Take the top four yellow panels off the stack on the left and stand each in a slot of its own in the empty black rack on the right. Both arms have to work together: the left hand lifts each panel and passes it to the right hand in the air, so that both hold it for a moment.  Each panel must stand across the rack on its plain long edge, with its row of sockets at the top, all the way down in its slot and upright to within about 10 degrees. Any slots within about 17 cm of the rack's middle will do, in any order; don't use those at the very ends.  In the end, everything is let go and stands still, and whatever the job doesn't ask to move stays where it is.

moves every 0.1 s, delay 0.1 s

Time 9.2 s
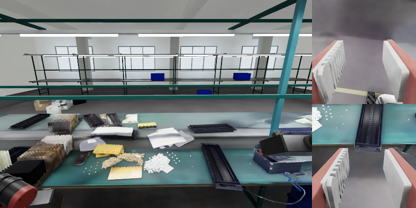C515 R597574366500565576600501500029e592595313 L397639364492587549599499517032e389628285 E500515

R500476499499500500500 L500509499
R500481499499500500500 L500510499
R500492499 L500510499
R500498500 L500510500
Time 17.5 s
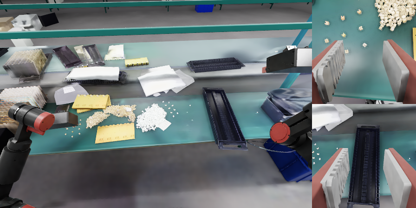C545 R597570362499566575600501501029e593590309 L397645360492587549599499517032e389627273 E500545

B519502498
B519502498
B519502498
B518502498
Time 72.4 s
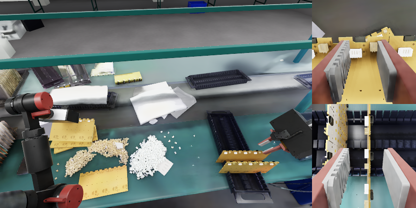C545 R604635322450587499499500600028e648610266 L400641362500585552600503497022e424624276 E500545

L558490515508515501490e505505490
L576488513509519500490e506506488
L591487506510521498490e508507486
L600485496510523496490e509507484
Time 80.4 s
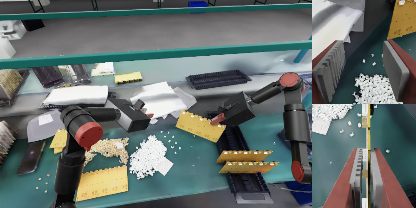C545 R564632350438578503530520593006e613613290 L492614350555560558572500431032e436626268 E500545

R569508475510485492494e552495476
R562505474508486494495e546493476
R553503475506488495495e539492477
R542502478504489495494e531492481
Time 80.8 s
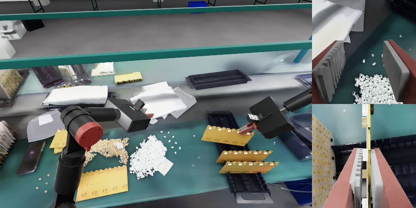C545 R592635341446584502510504599006e634611281 L492614350555560558572500431032e436626268 E500545

R530501482503492496495e522493485
R517500489502496498495e512496490
R507500496e505498496
hold
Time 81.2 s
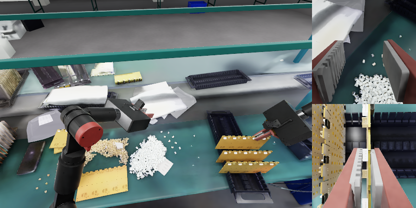C545 R603635334449586500500500600006e643609276 L492614350555560558572500431032e436626268 E500545

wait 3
R500501500
R499503501
R499503501
R499502500
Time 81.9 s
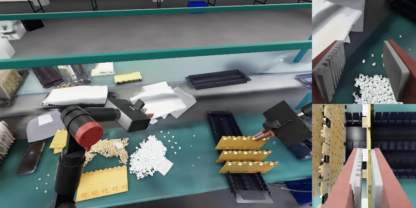C545 R603636334449586500500499600006e643609275 L492614350555560558572500431032e436626268 E500545

R500502500
R500503500
R500503500
R500503500
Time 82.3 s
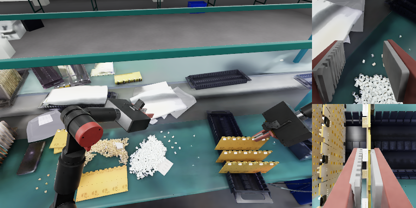C545 R603637334449586500500499600006e643609275 L492614350555560558572500431032e436626268 E500545

hold
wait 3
R500501500
R500503500
R500502501
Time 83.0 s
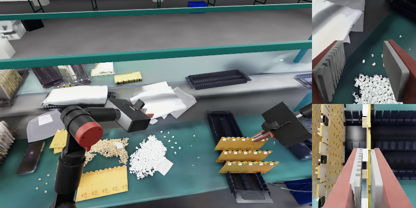C545 R603638334449586500500499600006e643609275 L492614350555560558572500431032e436626268 E500545

R500502500
hold
R500502500
hold
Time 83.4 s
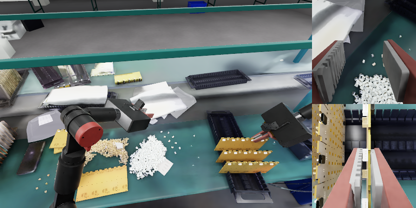C545 R603639334449586500500500600006e643610274 L492614350555560558572500431032e436626268 E500545

hold
hold
R500499500
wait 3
R500498500
R500496500
R500496501
R500496501
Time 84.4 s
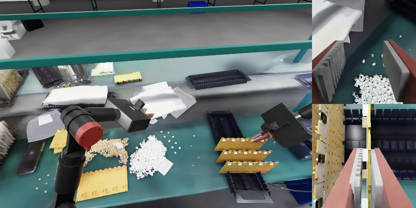C545 R603639334449586500499499600006e643610274 L492614350555560558572500431032e436626268 E500545

R500495501
R500496500
R500499500
R500502500
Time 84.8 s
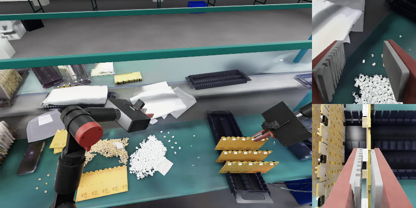C545 R603637335449586500499499600006e643609275 L492614350555560558572500431032e436626268 E500545

R500502500
R500502500
hold
R500502500
hold
R500501500
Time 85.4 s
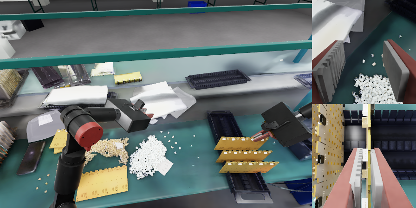C545 R603638335449586500500499600006e643609275 L492614350555560558572500431032e436626268 E500545

R500501500
R500501500
R500501500
R500502500
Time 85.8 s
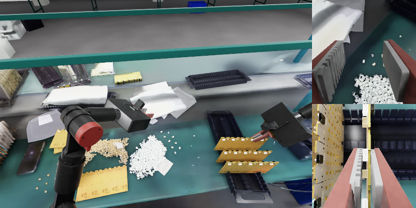C545 R603639335449586500500499600006e643609275 L492614350555560558572500431032e436626268 E500545

R500500500
R500500500
R500500500
R500498500
R501498499
hold
R500497500
R500496500
R500496500
R500496500
R500495500
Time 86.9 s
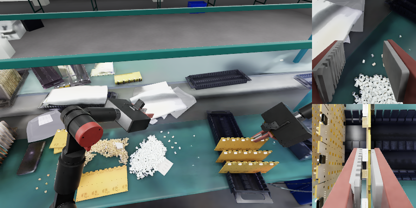C545 R603638334449586500499500600006e643609275 L492614350555560558572500431032e436626268 E500545

R500496500
R500500500
R500502500
R500502500
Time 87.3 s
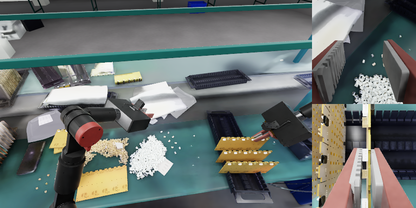C545 R603637335449586500499500600006e643609275 L492614350555560558572500431032e436626268 E500545

R500502500
R500502500
R500502500
hold
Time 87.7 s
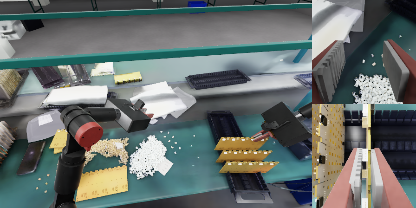C545 R603638335449586500499499600006e643609275 L492614350555560558572500431032e436626268 E500545

R500501500
R500502500
hold
R500501500
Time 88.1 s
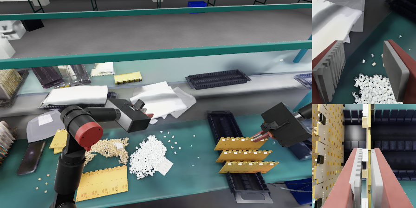C545 R603639335449586500499499600006e643609275 L492614350555560558572500431032e436626268 E500545

R500501500
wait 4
R500498500
R500496500
R500495500
R500495500
R500496500
R500496499
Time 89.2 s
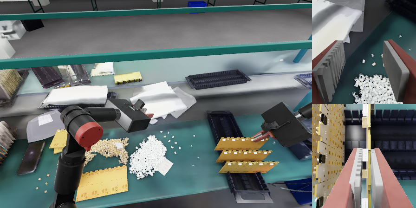C545 R603638335449586500499500600006e643609275 L492614350555560558572500431032e436626268 E500545

R500497499
R500500500
R500502500
hold
R500502500
R500502500
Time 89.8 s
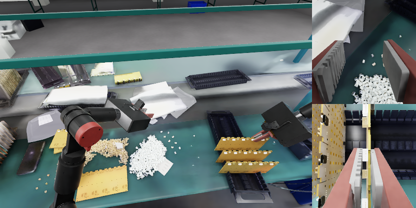C545 R603638335450586500499500600006e643609275 L492614350555560558572500431032e436626268 E500545

R500502500
hold
R500501500
R500502500
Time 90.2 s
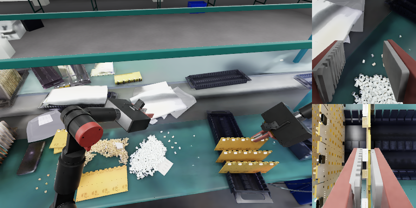C545 R603638335449586500499500600006e643609275 L492614350555560558572500431032e436626268 E500545

hold
R500501500
R500501500
R500502500
R500502500
